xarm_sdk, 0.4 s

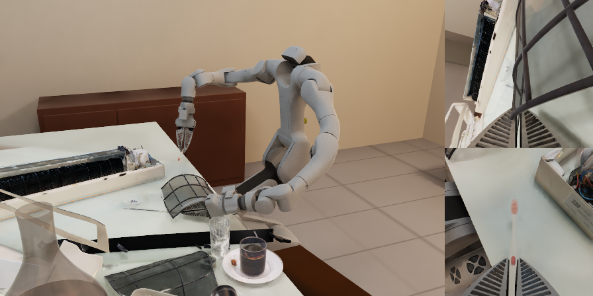R 471 -243 72, 21 28 -94, 89 -45 6, 10. L 615 309 32, 74 -61 -30, -37 0 -93, 5. Camera 963 1684 803, -32 -88 -34, -94 34 0
right.set_servo_cartesian([470.6, -243.0, 71.5, 176.3, -20.2, 64.6])
right.set_gripper_position(72)
left.set_servo_cartesian([614.6, 308.7, 32.3, -107.7, -13.1, -125.2])
left.set_gripper_position(34)

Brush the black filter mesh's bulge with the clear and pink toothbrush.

right.set_servo_cartesian([469.4, -238.9, 75.9, 175.6, -20.3, 65.7])
right.set_gripper_position(0)
left.set_servo_cartesian([614.4, 308.7, 32.0, -107.7, -13.1, -125.2])
left.set_gripper_position(0)
